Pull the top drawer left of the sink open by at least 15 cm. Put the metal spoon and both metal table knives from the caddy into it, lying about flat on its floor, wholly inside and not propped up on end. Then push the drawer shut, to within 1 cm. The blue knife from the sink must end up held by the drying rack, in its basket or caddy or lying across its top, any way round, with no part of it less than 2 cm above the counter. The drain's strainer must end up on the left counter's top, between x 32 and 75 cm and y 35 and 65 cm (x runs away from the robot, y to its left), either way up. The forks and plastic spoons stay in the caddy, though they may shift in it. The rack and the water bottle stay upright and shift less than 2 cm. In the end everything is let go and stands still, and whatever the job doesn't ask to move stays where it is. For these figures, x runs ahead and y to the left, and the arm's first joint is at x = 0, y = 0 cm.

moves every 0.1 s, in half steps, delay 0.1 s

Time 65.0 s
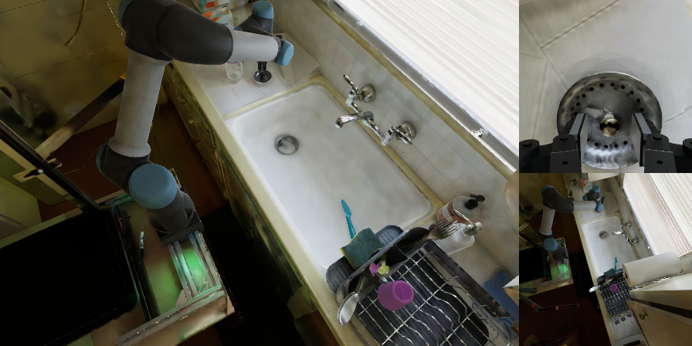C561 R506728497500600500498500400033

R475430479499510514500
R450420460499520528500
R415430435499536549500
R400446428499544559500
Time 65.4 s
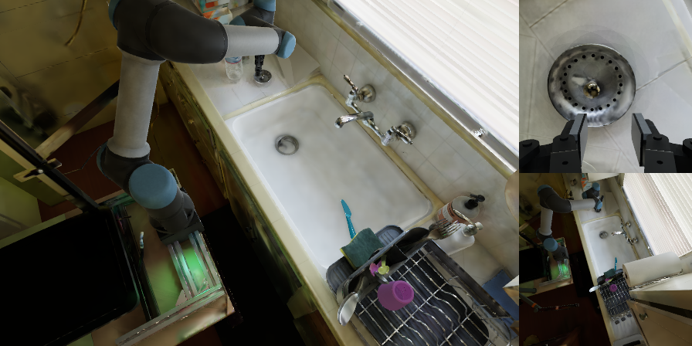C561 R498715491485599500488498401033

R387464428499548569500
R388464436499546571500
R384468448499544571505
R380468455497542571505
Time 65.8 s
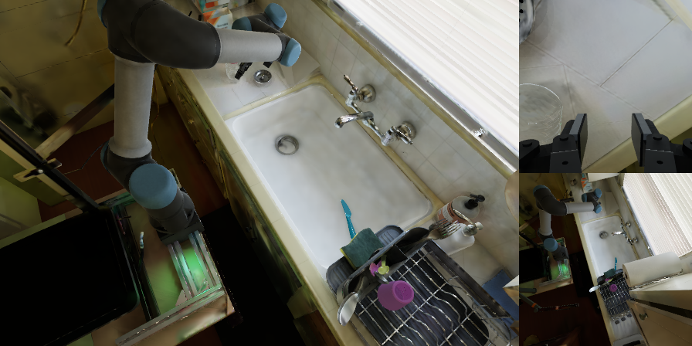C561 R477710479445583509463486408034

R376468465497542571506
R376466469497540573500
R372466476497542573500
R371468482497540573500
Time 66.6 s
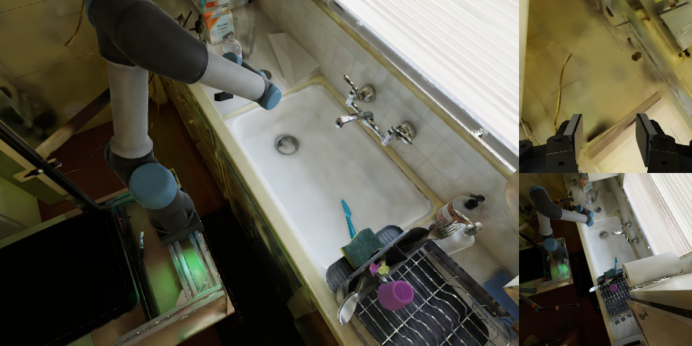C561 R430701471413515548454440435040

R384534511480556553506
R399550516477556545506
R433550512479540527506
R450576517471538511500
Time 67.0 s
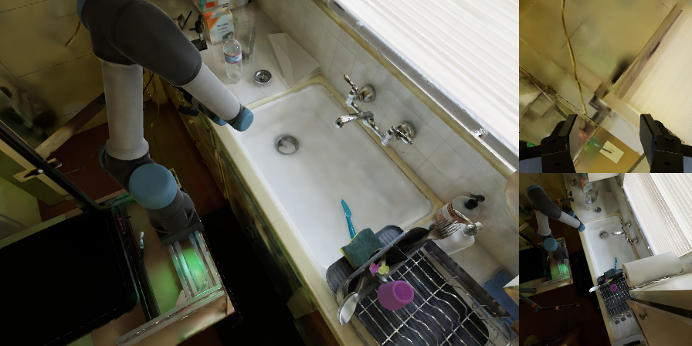C561 R412708474431500573457419459046

R454612520465542504500
R460650527458548496500
R476654528460544486500
R496656532461536478500
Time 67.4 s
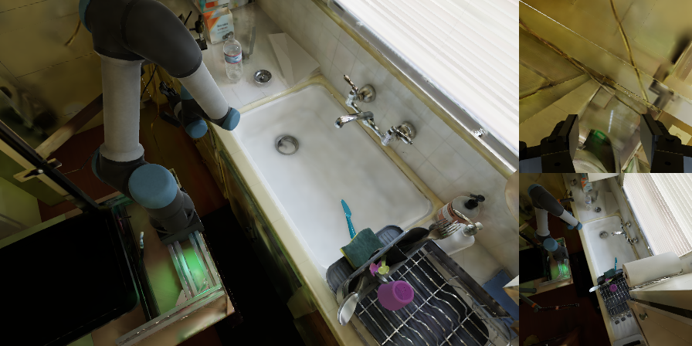C561 R406730478453518586449414490046

R502656533462532475500
R514642533466528475505
R516630532470526476505
R518594526479518482505
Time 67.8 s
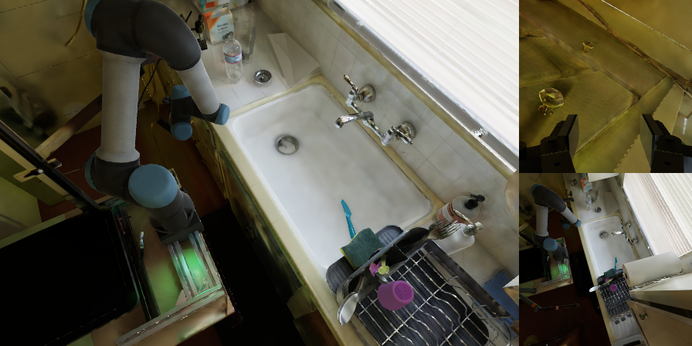C561 R407756484474543586438424519050

R513568519486514485500
R507530507493506493500
R502514502
hold
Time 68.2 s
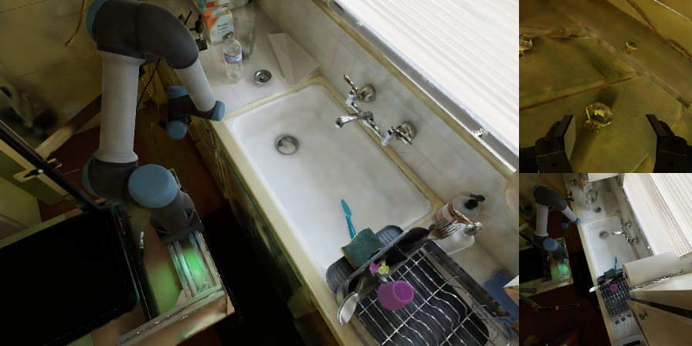C561 R408765486482550585435430528051

hold
hold
R501514518500500500493
R500528535500500500493
R497538548500500500487
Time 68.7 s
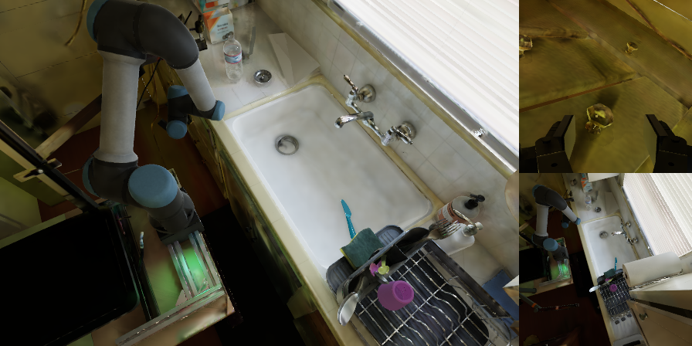C561 R409766489482550585434430528044

R497538548500500500493
R494532542500500500493
R496526534
R492508521
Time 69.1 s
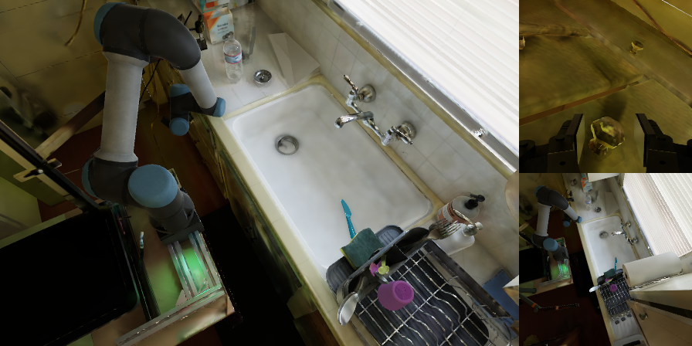C561 R408772496482550585434430527037

R491496515
R478492498497500504500
R468494488495498505500
R457496480495498507500
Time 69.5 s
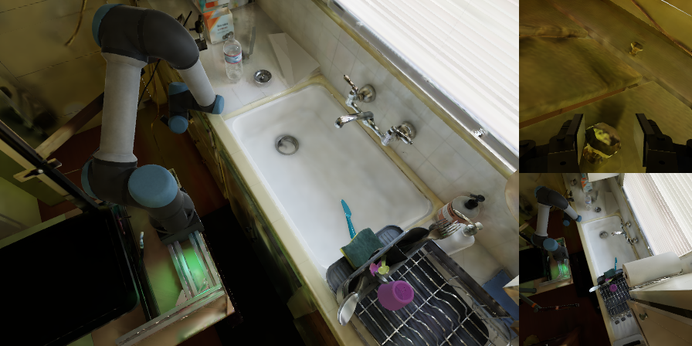C561 R405772497481551584435429529037

R455494477493496507500
R455494477495498507500
R459494480495498507500
R474494489
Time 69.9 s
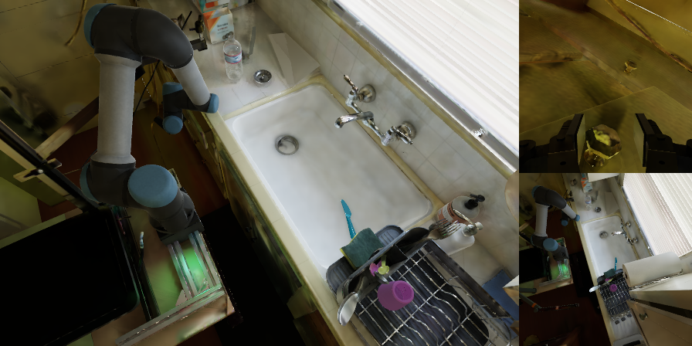C561 R398772493478554582438428531037

R487494495
R496494501
R498494502
R498494502
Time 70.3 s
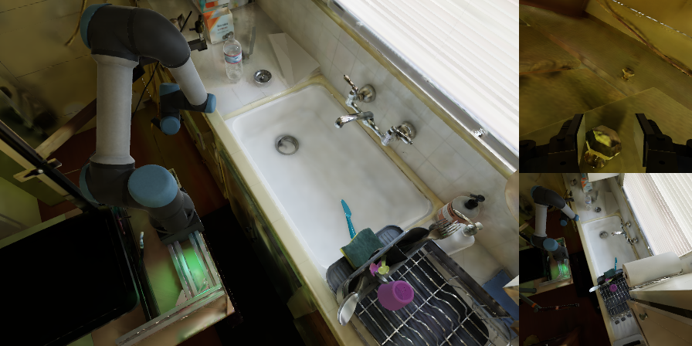C561 R396772492477554581439427531037

R498494502
R498496502
R499496504
R499496504
R499496504
R499496504
R500496502
R499496504
R504494491
R508494479
R510474459
R510460447498500500500
R527434432482510497488
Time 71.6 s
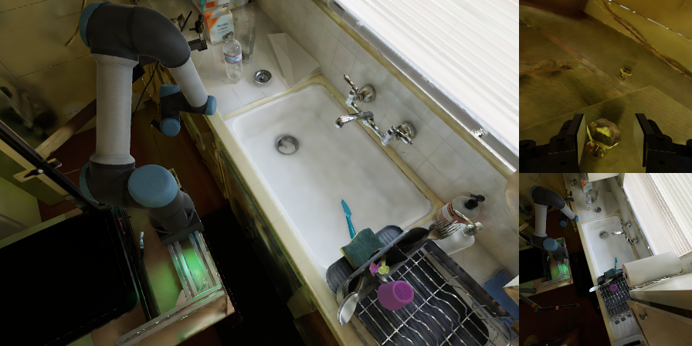C561 R397767486477553581439427530037

R544424427469520494488
R568412421455530492475
R576410419449534488486
R601444419448526474480
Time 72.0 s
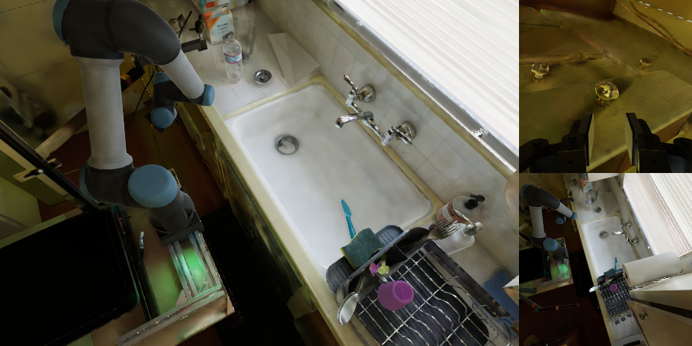C561 R407752473491571569442440554012

R619478421450516460492
R623516430456502453490
R615522438462500454500
R582542466474498467500
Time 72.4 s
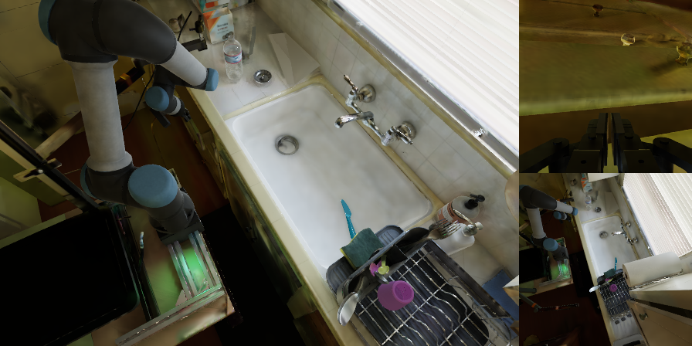C561 R427749462515586548434473570002

R556556484482500478500
R524566502489500492500
R513562507492500499500
R498544500
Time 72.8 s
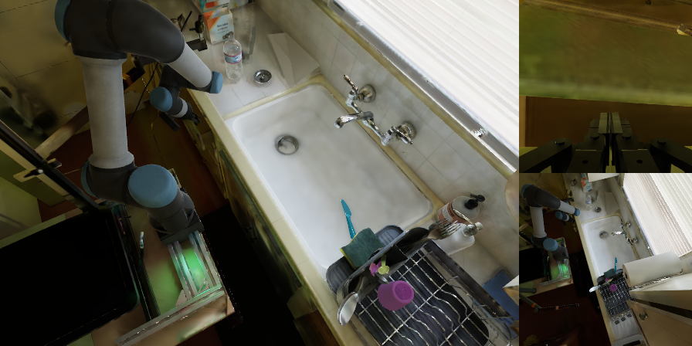C561 R434758462523588542431484571002

R490526490
R474512477497500507499
R464512473493500513499
R444512463491500525499
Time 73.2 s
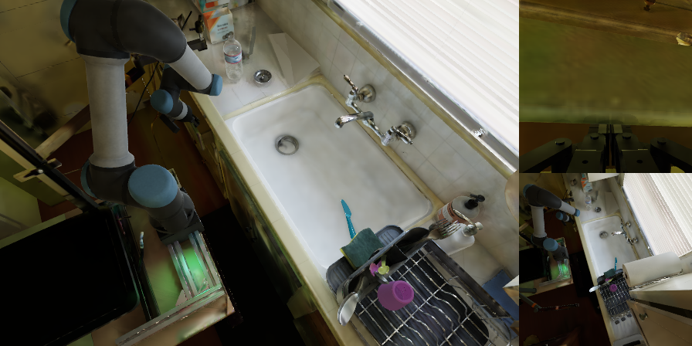C561 R430760461519589542432481571002

R429512456488500530499
R414510449487500538499
R410510448486500540499
R410508447486500540499
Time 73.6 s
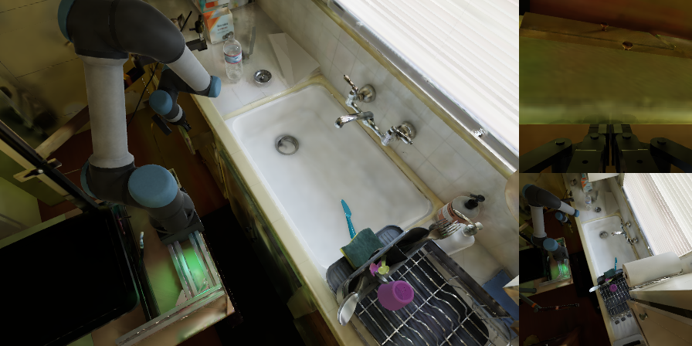C561 R418761455503593538436473572002

R410508447486500540499
R416508448485500538499
R420510450485500536499
R440510460489500526499
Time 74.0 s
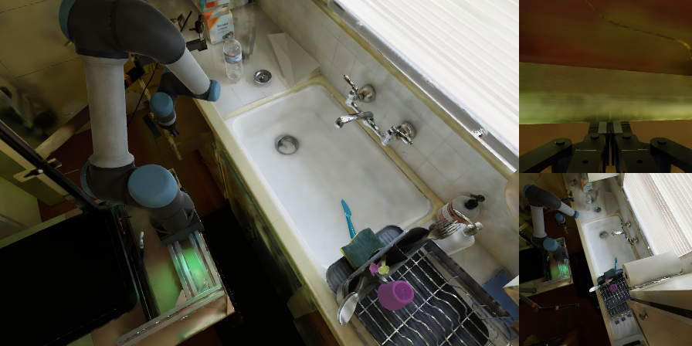C561 R401761447478593531444462574002

R455510467490500519499
R477508479494500509499
R489508484495500505499
R498508487
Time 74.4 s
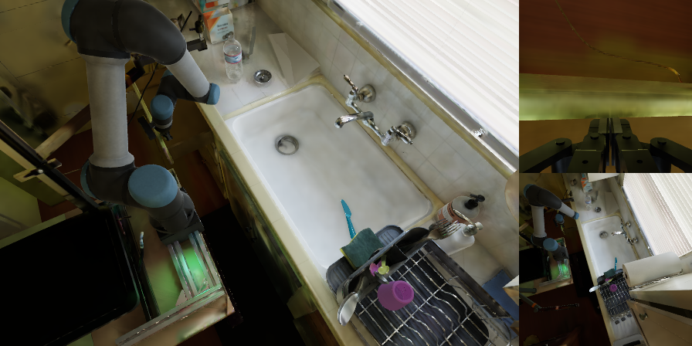C561 R395761444470591529447459574002

R500508488
R500508490
R500508490
R500506492
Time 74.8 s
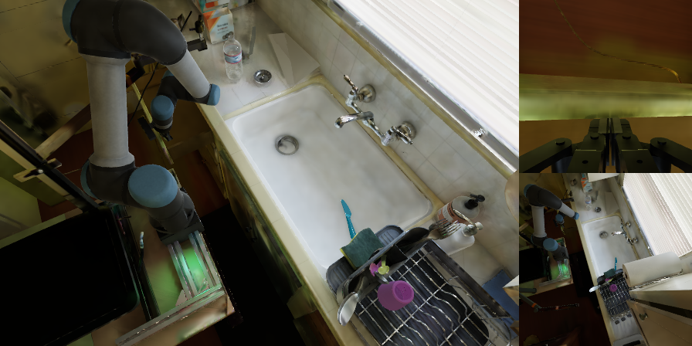C561 R395762444470591528447459575002

R499504494
R501502496
hold
hold
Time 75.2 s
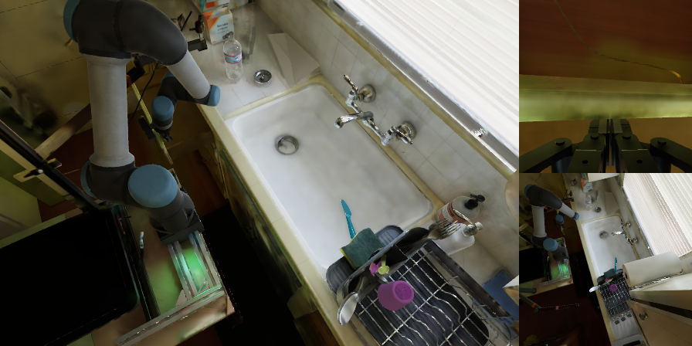C561 R395762443470591528447460575002

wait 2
R508480500
R516460499
R544428494498506500499
R565412488496512501499
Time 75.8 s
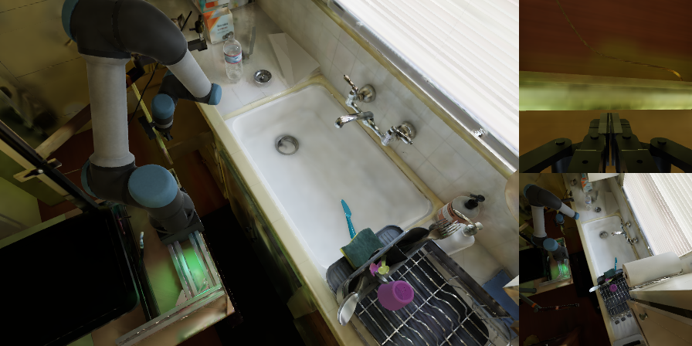C561 R398757442470592527448461576002

R599412470491526502499
R616424455487534504499
R626438438484540499514
R625440430482538497500
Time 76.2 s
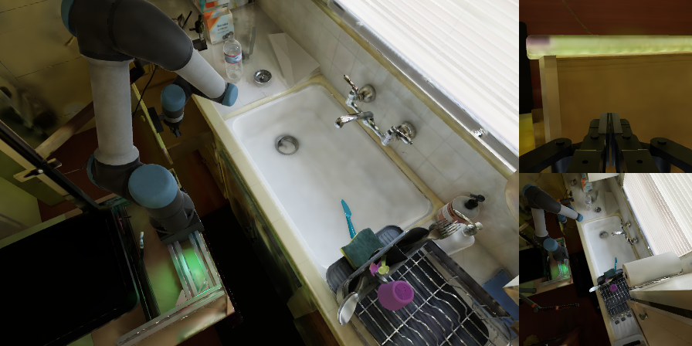C561 R417743434473593525464467587002

R621446419481538492506
R620446415481536490500
R615450410482536488495
R615450406482534486500
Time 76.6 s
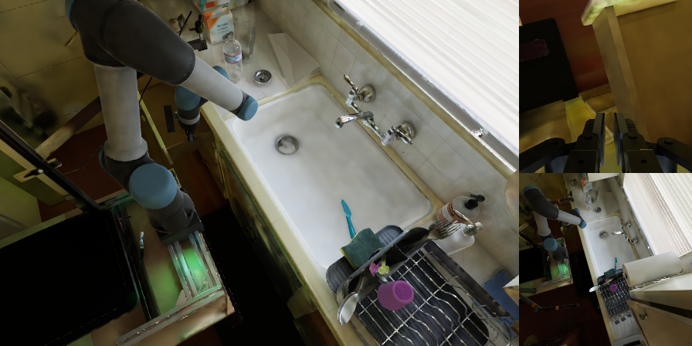C561 R438734419483597518484479596008

R612454401485534485505
R611454399485534483500
R607456396487534483505
R605454394487536483500
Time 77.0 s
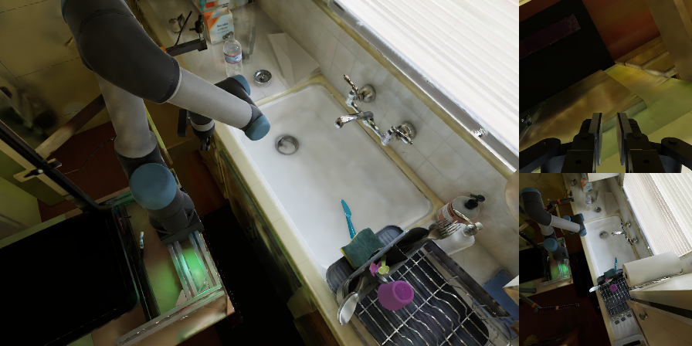C561 R458726401495599510504490599013

R602456389489536482505
R600456389490538480500
R599460384490538478505
R597460384490540476500
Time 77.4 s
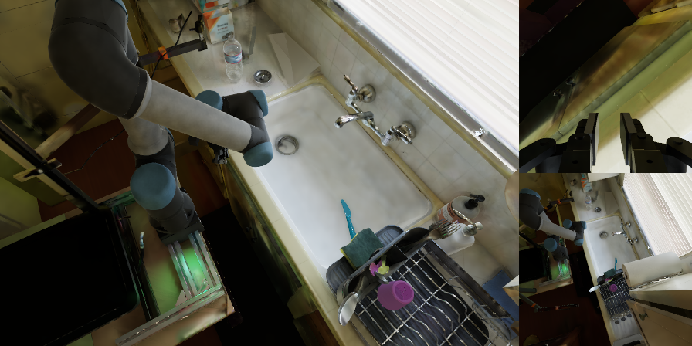C561 R476718381508600503526495597018

R594460379493540474505
R590460379493540474500
R589460374495540473505
R586460376495540471500
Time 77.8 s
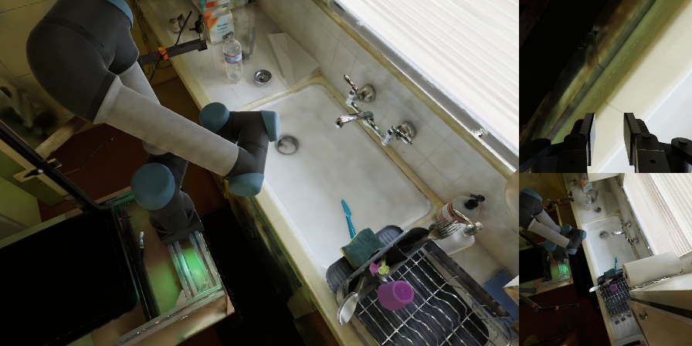C561 R492712359522597495548494587022

R585458372498540469505
R583456371496538469500
R582456369498536469505
R582454369498534467500
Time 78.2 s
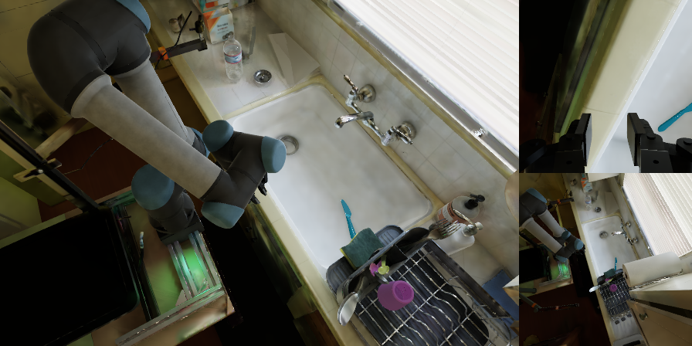C561 R506705337537592486566485574027

R578454366500532465505
R576452366501530464500
R572452365501530464505
R572450365503528464500
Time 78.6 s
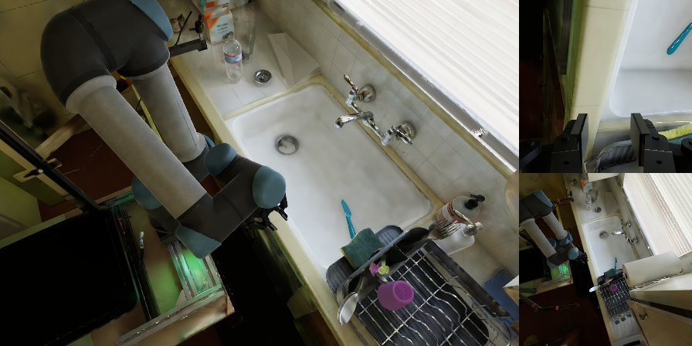C561 R519697313552582478574469560032

R570452365505528462505
R570452365507524461500
R570452365509524461505
R570452365509524461500
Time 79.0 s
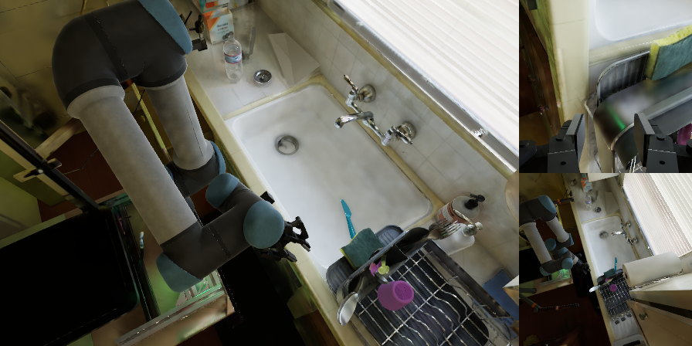C561 R532689289566570472573449546037

R564456376509522465505
R558460387508520467500
R542468416504514476500
R530476438503512482500
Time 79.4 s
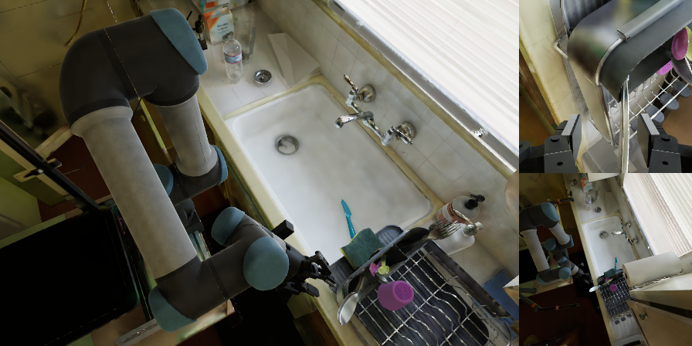C561 R542683269575557466566433533042

R513486472500506492500
R507492485
R501496496
R501496496
